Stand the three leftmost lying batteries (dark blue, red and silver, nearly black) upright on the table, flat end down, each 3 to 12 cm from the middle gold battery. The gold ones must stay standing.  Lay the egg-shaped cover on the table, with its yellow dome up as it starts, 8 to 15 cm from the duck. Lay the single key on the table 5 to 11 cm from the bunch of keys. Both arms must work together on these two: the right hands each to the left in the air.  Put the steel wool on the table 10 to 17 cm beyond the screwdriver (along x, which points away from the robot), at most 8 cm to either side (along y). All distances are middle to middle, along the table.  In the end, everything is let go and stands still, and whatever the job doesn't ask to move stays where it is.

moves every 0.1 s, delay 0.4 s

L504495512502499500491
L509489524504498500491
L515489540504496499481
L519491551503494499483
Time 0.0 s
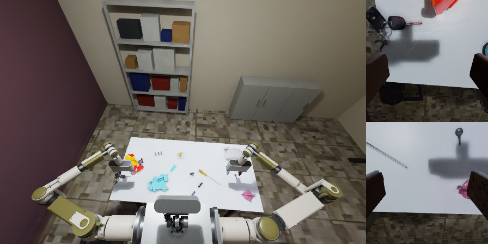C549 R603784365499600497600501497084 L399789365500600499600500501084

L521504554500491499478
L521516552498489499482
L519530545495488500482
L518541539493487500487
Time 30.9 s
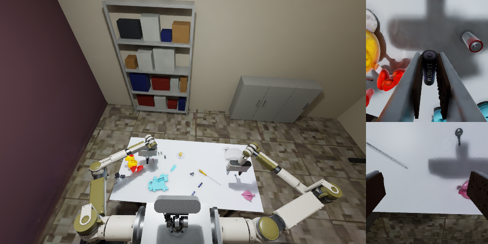C549 R603784365499600497600501497084 L431810404481598496598519510013

L528501502532498493500
L526503505532495493500
L526505504530492492500
L525509504530491495500
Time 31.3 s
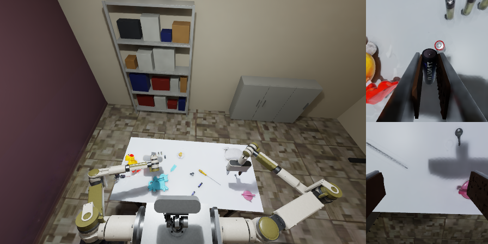C549 R603784365499600497600501497084 L441807403478587544597523504013

L523513504530491498500
L515524500516495500500
L506532498503498501500
L501524500
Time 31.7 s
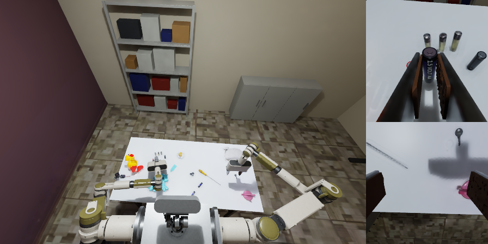C549 R603784365499600497600501497084 L451806407479557579597506522013

L500516499
L501507499
hold
hold
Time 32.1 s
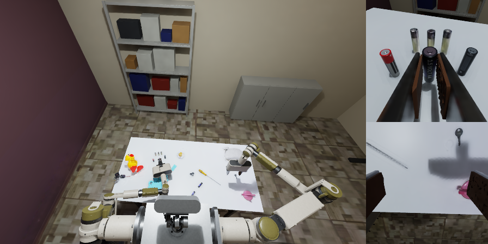C549 R603784365499600497600501497084 L455816407473540588596501529013

hold
L500499500500500500519
L500499499500500500519
L500500499500500500506
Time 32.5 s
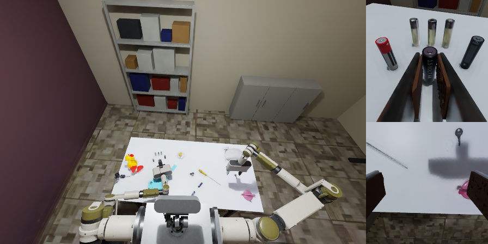C549 R603784365499600497600501497084 L456819407473540588596501529013

hold
hold
hold
hold
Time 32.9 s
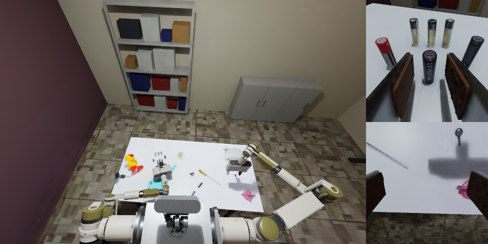C549 R603784365499600497600501497084 L456819407473540588596501529032

R503505503500485501495 L502493493
R507509505501471501495 L505486485
R510513506501463501492 L506478482
R511514507501457502493 L507471481
R511515507501456502492 L505473487
R512516507501457501493 L504476493
R511515507502457500491 L502487497
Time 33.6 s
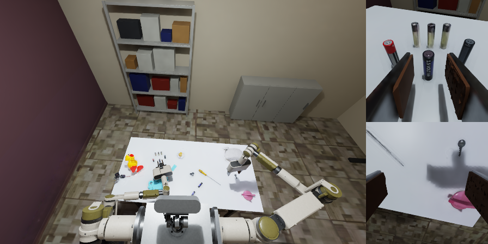C549 R605786367499600498596502528078 L457814403473540588596500529032

R511515507502456500493 L501496499
R511515506501456500492 L500500500
R511515507501456500493
R511515507502456500491
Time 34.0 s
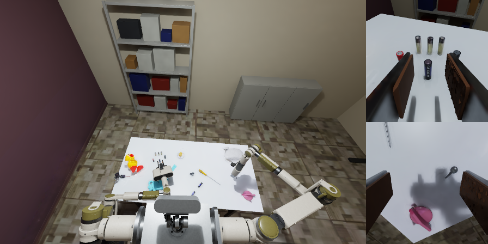C549 R610792370498600499556502583067 L459804398473540588596500529032

R511514507502456500493
R512514506501456499492
R512515507502456499493
R511515507502457499491
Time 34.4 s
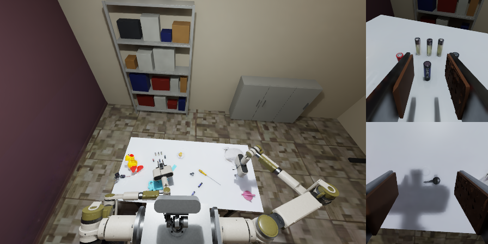C549 R614799374498600500489500599055 L459803398473540588596500529032

R511515506501456498493
R511517507501457498492
R510519507500458498494
R508523504498470499495
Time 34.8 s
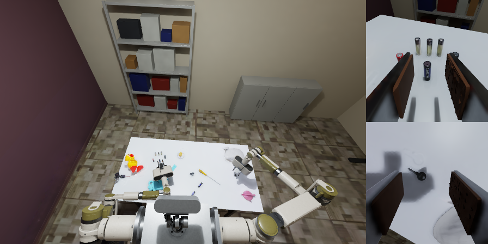C549 R619805377498600502427497569044 L459803398473540588596500529032

R505526503497481499500
R502516501498491499500
R499504500
hold
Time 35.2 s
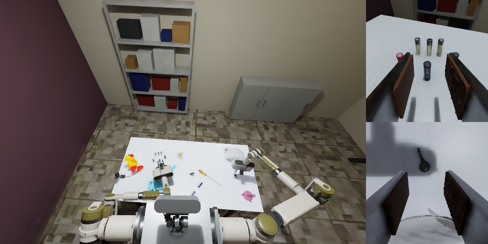C549 R624812380500600502401500513034 L459803398473540588596500529032

hold
R499512501
R497524503501501501500
R497525502
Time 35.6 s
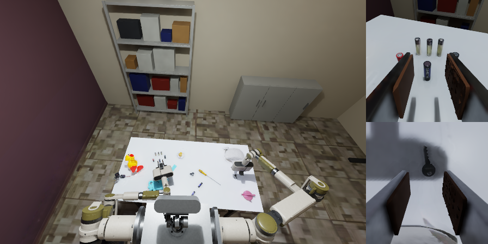C549 R625818380501600500400501500032 L459803398473540588596500529032

R499521500
R499511499
R500503499
hold
hold
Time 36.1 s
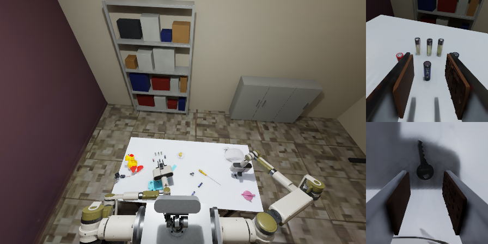C549 R624825382500600501400500501032 L459803398473540588596500529032

R500500500
R500501499
R500502500
hold
R500502500
hold
R500502499
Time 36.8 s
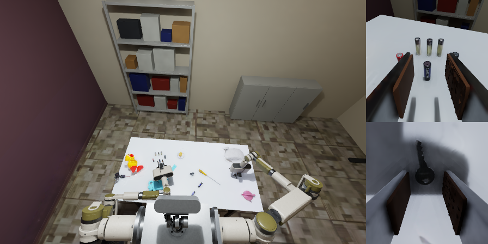C549 R624828382500600501400500501032 L459803398473540588596500529032

R500502500
R500500500
hold
R500500500
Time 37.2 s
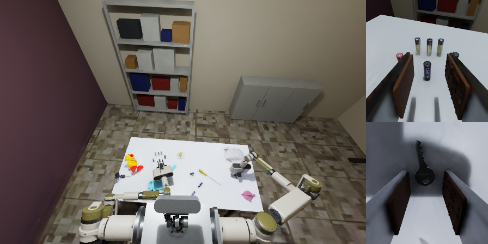C549 R624828382500600501400500501032 L459803398473540588596500529032

R500499500
R500498499
hold
R500499500500500500480
R500500500500500500480
R500500500500500500493
R500500500500500500495
R500500500500500500495
R500500500500500500495
R500500500500500500505
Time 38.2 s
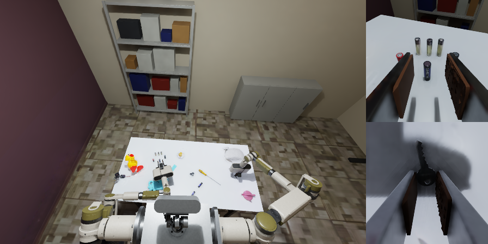C549 R624828381500600500400500501018 L459803398473540588596500529032

hold
R500489500
R500478500
R500473502
R500472502
R500484501
R500496501
hold
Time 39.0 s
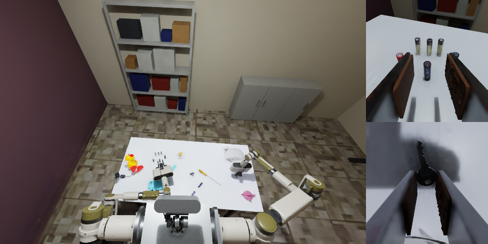C549 R624822381500600500400500501018 L459803398473540588596500529032

hold
R479497501502506503500 L502499501496504500500
R457494502503513507500 L503497502491508500500
R443492502503516509500 L504493504486514501500
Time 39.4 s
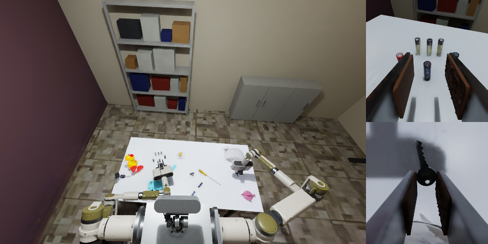C549 R624817382500600501400500501018 L459803398473540588596500529032

R437491502503517510500 L507491506481519502500
R436491502501518511500 L506489507481520504500
R435492503499519511500 L505487508481520506500
R434492502498519512500 L507485506480520505500
R434491502497518512500 L507484506479520503500
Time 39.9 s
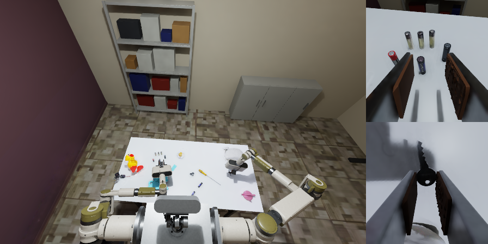C549 R606814382490599506403489522018 L462803398487555582599505512032

R434491502495519512500 L507483505478518499500
R435492502494519512500 L506482503477514496500
R434491502493519512500 L505482499475509490495
R434491501492520512500 L505481498476505484495
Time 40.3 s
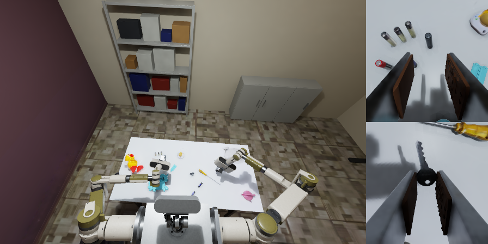C549 R578811384475596510417474550018 L466799399506579561597510477031

R434491501490520512500 L502483494479501481500
R433491501489520512500 L501485491480498479500
R433492501488520512500 L501488489481495477500
R434492501487520512500 L502491487481493476500
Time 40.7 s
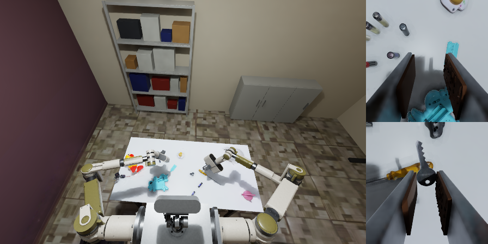C549 R550807385461591511443466575018 L470793398526593525590487458028

R436491501485520511500 L508497486482493478500
R434491501484520511500 L512502488483492479500
R441492501486518509500 L515510492489495487500
R446493500486516508500 L517515495493498494500
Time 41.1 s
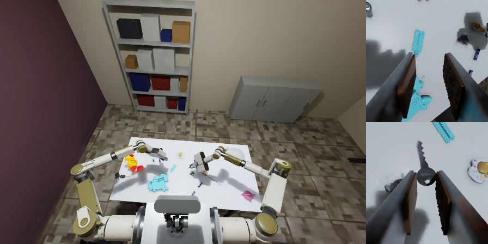C549 R522803387448585511477474594018 L472787393556583499579447470027

R469496499492508505500 L511509497497500498500
R491499499 L503503499
R500501500
hold
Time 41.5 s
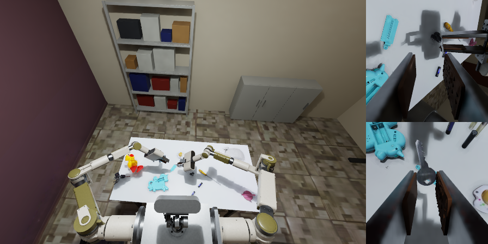C549 R496799388438578510509495599018 L477788389575566490565425490027

hold
hold
hold
L507503498
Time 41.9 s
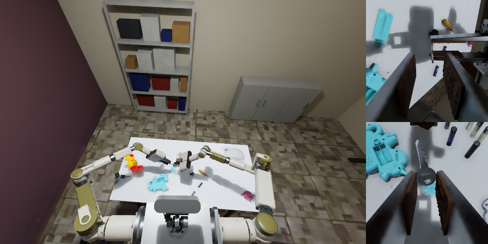C549 R490798387436577508513500599018 L479790388575565488564424491027

L513506496
L513507496
L511507497
L510508498
L510508498
L506504499
hold
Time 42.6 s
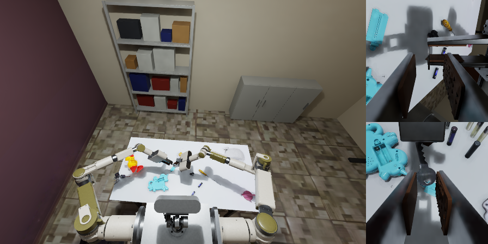C549 R490798387436577508513500599018 L483792388575565489564424490027

L500500500500499500473
L500500500500499500473
L499500499499500500494
hold
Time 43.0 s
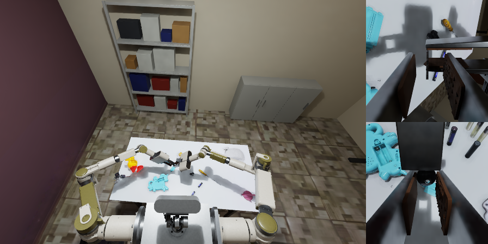C549 R490798387436577508513500599018 L487794387575565489564424490027

hold
hold
hold
hold
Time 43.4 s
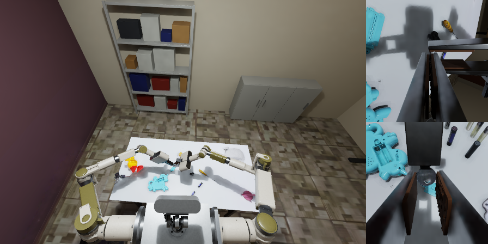C549 R490798387436577508513500599018 L486795387576565489564424491001

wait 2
R500499500500500500514
R501499500500500500514
R501499500500500500505
hold
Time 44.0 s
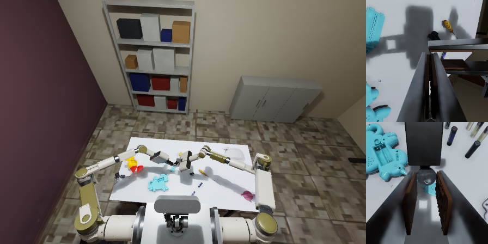C549 R490798387436577508513500599018 L486795387575565489564424491001

hold
hold
hold
R514498498 L488495500502500500500
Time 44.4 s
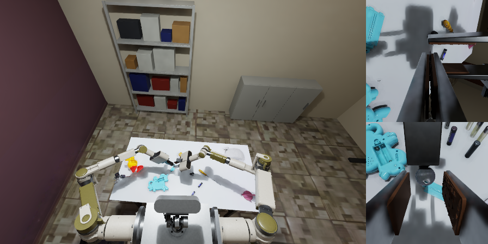C549 R490798387436577508513500599032 L487795387576565489564424491001

R528496496 L477489500503500500500
R535496496 L459492493504502501500
R535496496 L447498485504503501500
R521497498 L441501482504503502500
R506499501 L440503482504502502500
L439504481503501502500
L438505480502501502499
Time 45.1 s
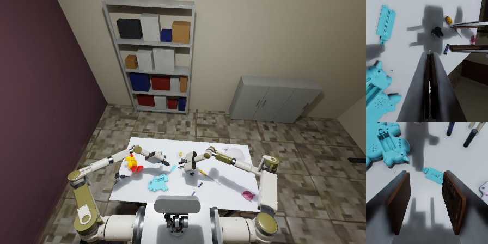C549 R501797385436577508513500599032 L475792384575565490564424486001

L440507481502500502499
L439509481
L440512480500498502499
L440514480500497503499
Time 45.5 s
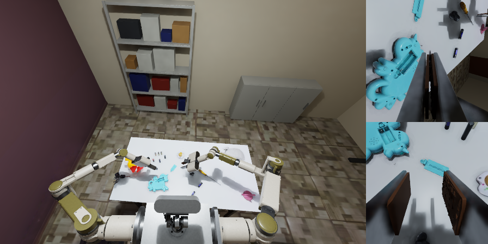C549 R505797385437577509514500599032 L453792377573568491565427480001

L441516480499498503499
L441518481498497502499
L443520482498497502499
L443521481498497503499
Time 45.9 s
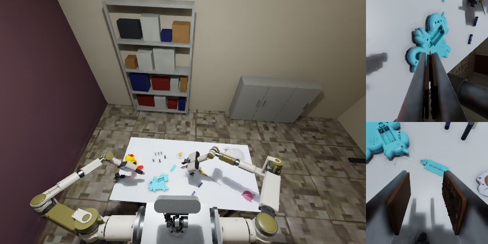C549 R505797385437577509514500599032 L424797368571570493568430478001

L444522480497496503499
L445522481497497502499
L460529486496498502499
L476536492495498501499
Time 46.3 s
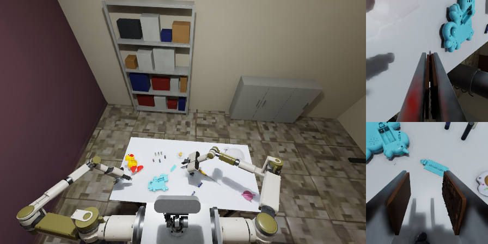C549 R505797385437577509514500599032 L400805359568573493571432482001

L491531496
L498524498
L501512499
L500503499
